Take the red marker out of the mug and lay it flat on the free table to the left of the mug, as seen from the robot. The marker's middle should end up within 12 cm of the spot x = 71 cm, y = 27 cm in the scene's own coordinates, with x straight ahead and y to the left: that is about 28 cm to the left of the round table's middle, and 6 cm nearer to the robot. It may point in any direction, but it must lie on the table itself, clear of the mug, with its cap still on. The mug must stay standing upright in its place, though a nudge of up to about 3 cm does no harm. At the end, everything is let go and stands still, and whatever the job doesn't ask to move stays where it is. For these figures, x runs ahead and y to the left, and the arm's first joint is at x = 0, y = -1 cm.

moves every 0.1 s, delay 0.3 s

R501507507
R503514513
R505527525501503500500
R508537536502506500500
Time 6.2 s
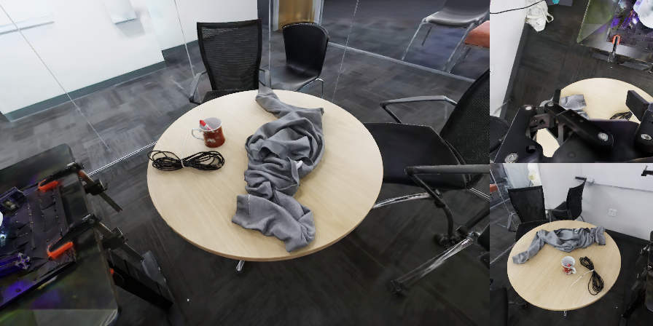C547 R441487327501592461420524554089e341423288

R510550548505513500500
R511558555506518500500
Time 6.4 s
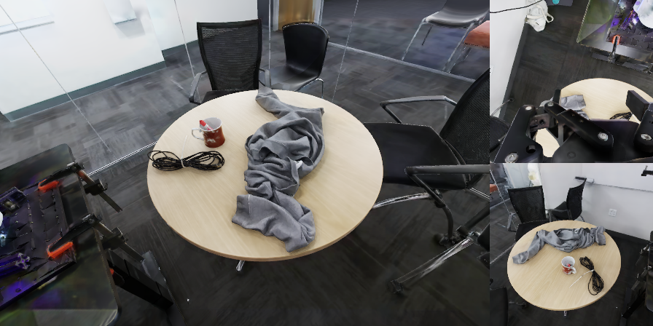C547 R442489329501592460419524554089e342423289

R513564558508523499500
R513566559508525499500
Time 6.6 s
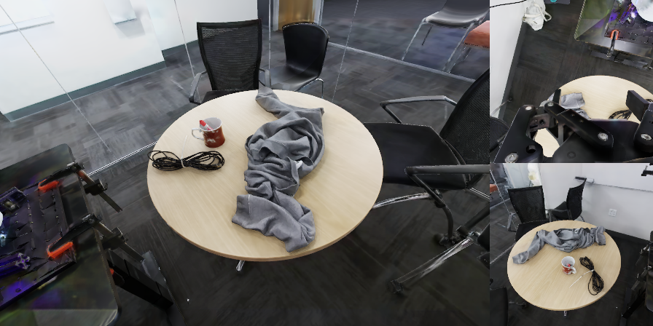C547 R443495335500592462422524558089e346422292

R513567559508527498490
R513567559508528498490
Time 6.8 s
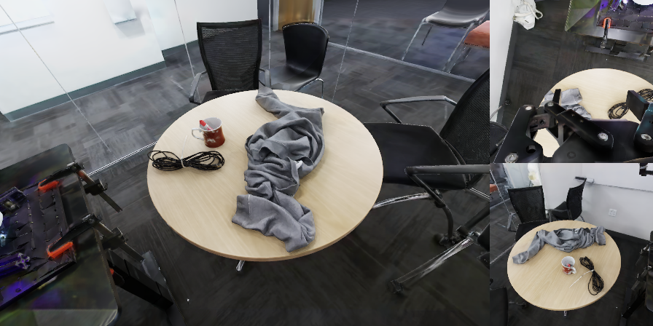C547 R445505343496594466428521566089e351422296

R513568558509528497482
R513568557509528497490
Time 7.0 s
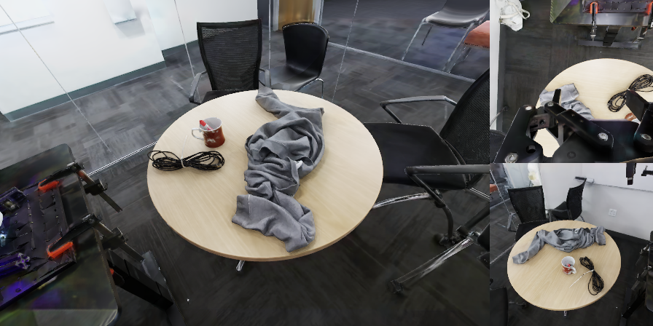C547 R446515351493595470437519575087e357422301

R513570555508528496481
R512571554508528496490
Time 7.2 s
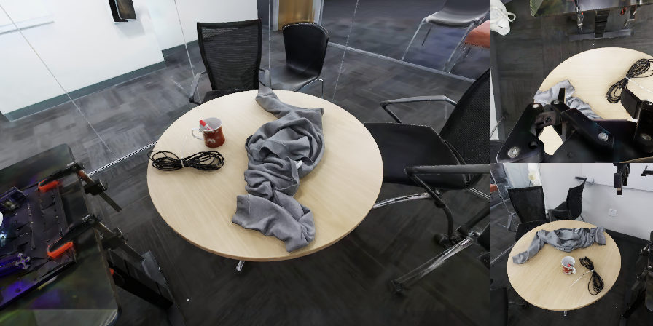C547 R448525359491596475448517584077e363423305

R511573552507528496481
R510574550507528495490
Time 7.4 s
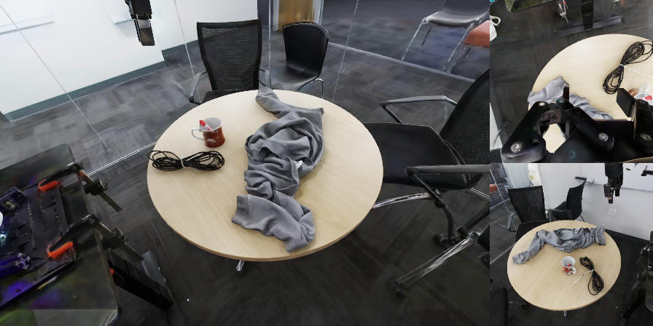C547 R450536367490598481461514591068e369425310

R510576548507528495484
R510577546507528494492
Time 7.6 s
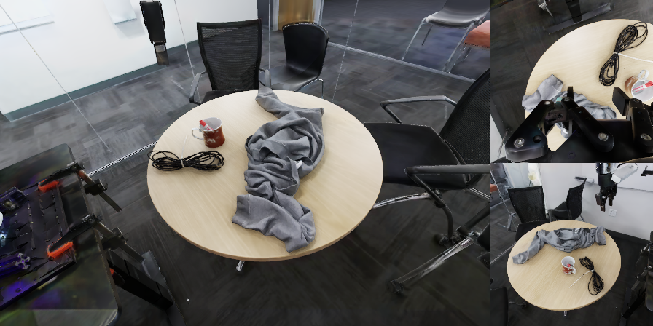C547 R452547374490598486474511596058e375427315

R510579543506528494492
R510580540506528494500
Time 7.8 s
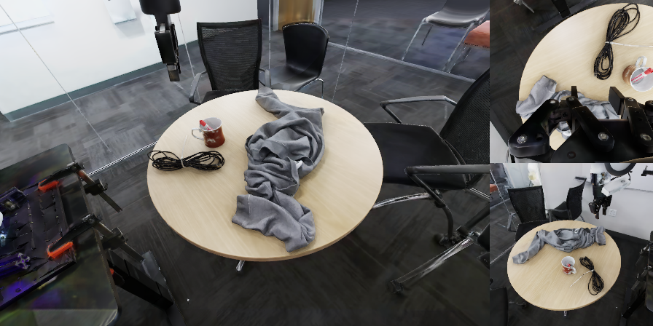C547 R453558381492599490487509599048e381430320

R510580535505525494500
R511579531504522495500
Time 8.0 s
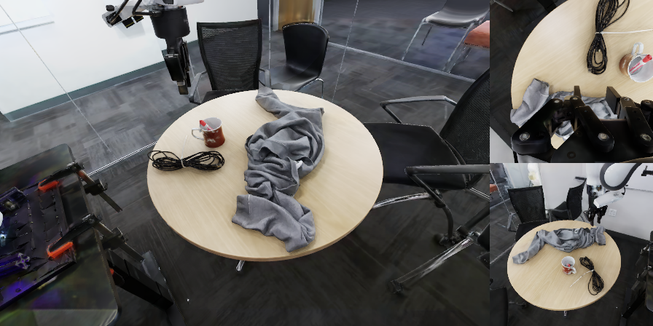C547 R454570387494600494501506600041e386435326

R511571524502516496500
R511563520501511498500
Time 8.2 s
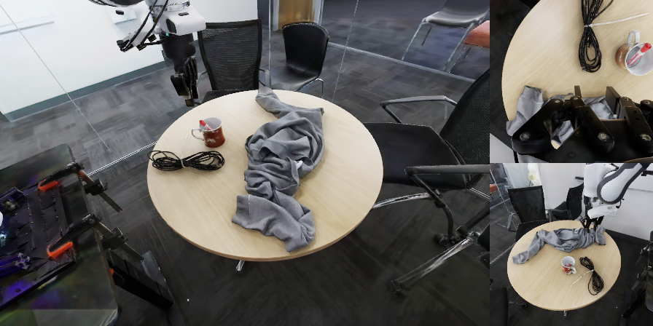C547 R454582392497600498514503599040e391440331

R511547515501506498500
R510535512501504499500
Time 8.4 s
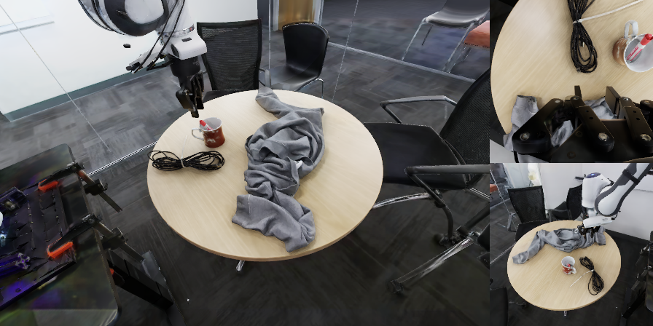C547 R455593395498600499522501597040e395446337

R509520509501503499500
R507509507
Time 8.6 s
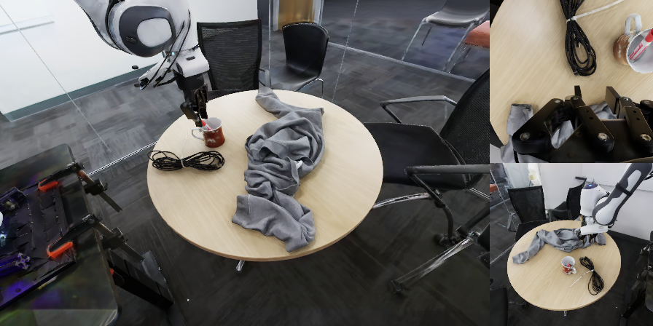C547 R455602397499600499525501597040e398451341

R506502505
R505500504
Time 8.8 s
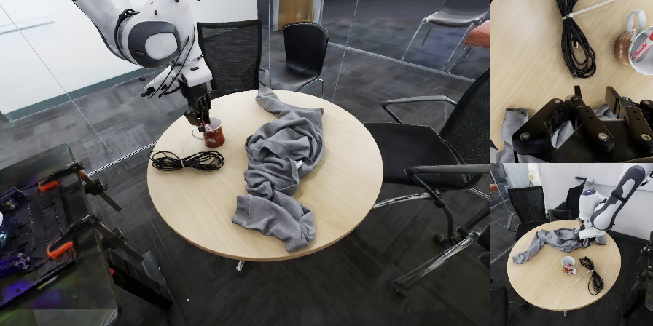C547 R456606397499600499526501597040e400455343

R504500503
R502500502
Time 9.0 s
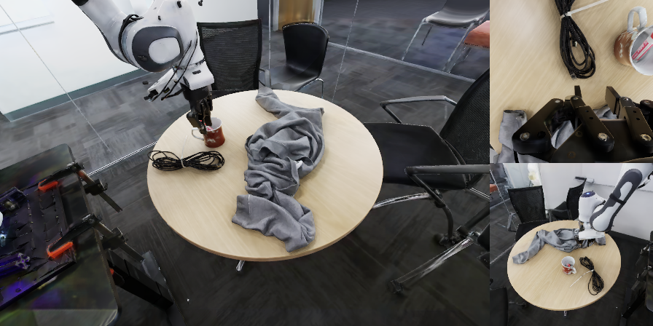C547 R456607398499600500526501597040e400456344

R501501502
hold
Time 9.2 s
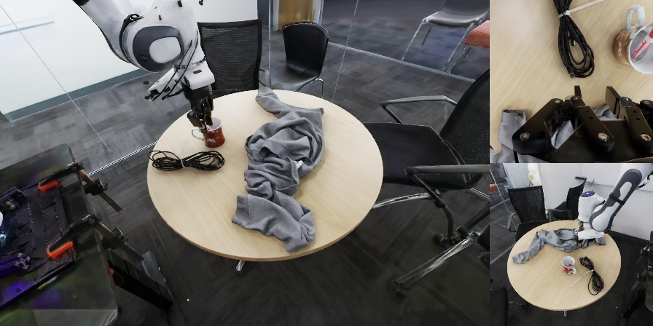C547 R457606398499600500527500596040e400456344

hold
hold
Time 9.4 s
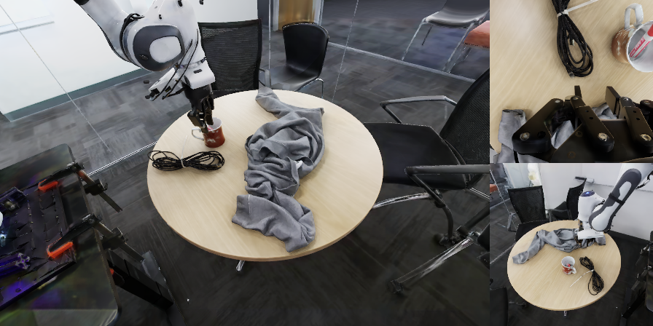C547 R457606399500600500528500596040e400456344

hold
hold
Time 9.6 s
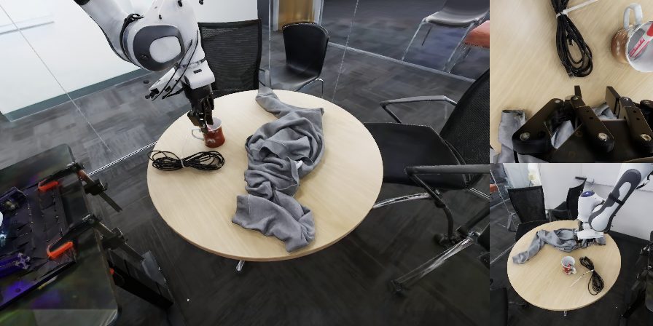C547 R457607399500600500528500596040e400456344

hold
hold
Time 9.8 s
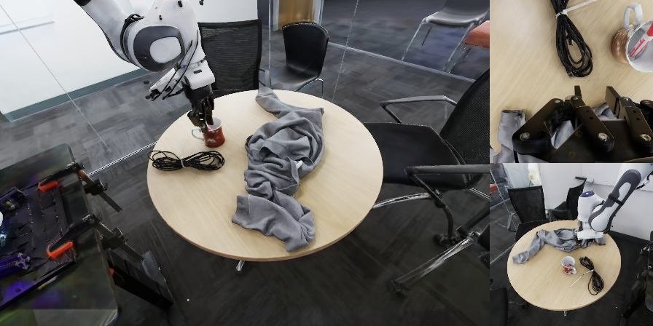C547 R457607399500600500528500596040e400456344

R499500502500508500500
R498500505500516500500
R496500507500522500500
R495500509500524500500
R495501509499526500500
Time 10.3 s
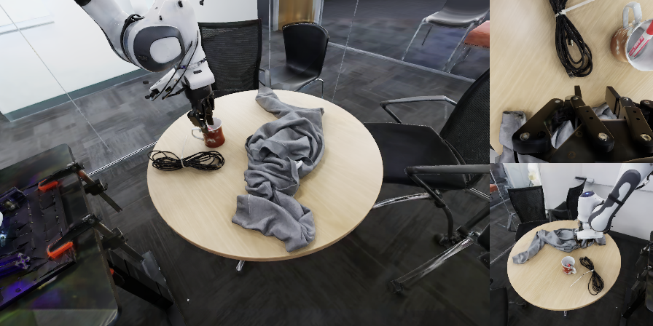C547 R457607399500600500534500594040e400456345

R496501509499526500500
R496501508499527501500
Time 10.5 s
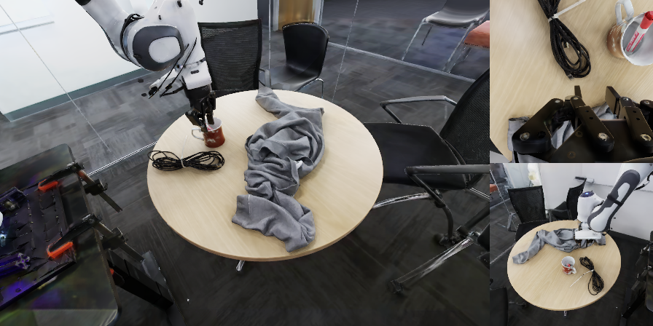C547 R457607401500600501545499589040e398457346

R496501507499527501500
R495501506499527501500
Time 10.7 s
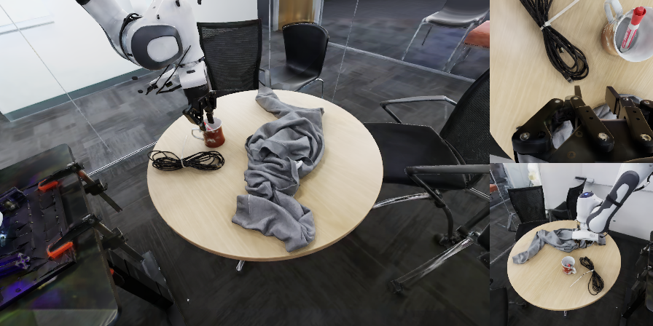C547 R456607402501600501557499582040e397457348

R495501506498527502500
R494501506498527502500
